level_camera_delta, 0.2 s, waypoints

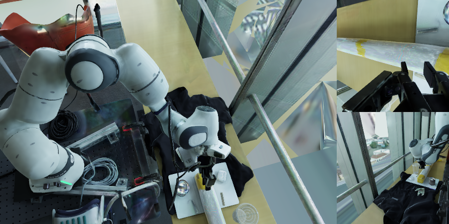R 158 953 150, 7 77 -64, -21 64 74, 26. Camera 1133, 0 89 46, 100 0 0

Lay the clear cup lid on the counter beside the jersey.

R570526482463472486501
